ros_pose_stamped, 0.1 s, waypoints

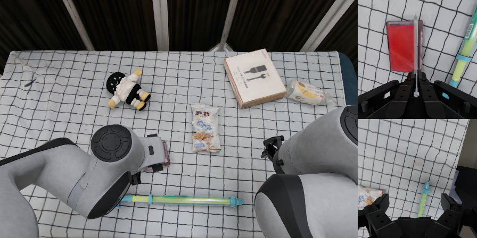R 367 -229 223, 0 1 -100, -97 -26 0, 85. L 384 126 93, 8 4 -100, -95 -29 -9, 3. Camera 246 -9 823, 38 3 -93, 9 -100 1
right_pose: {position: {x: 0.3671, y: -0.2290, z: 0.2233}, orientation: {x: -0.794, y: 0.608, z: 0.004, w: 0.002}}
right_gripper: {position: 0.0846}
left_pose: {position: {x: 0.3837, y: 0.1259, z: 0.0933}, orientation: {x: -0.802, y: 0.595, z: -0.023, w: 0.039}}
left_gripper: {position: 0.0029}

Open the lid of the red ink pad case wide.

right_pose: {position: {x: 0.3671, y: -0.2299, z: 0.2232}, orientation: {x: -0.792, y: 0.611, z: 0.005, w: 0.002}}
right_gripper: {position: 0.0845}
left_pose: {position: {x: 0.3729, y: 0.1292, z: 0.0904}, orientation: {x: -0.792, y: 0.607, z: -0.039, w: 0.052}}
left_gripper: {position: 0.0000}
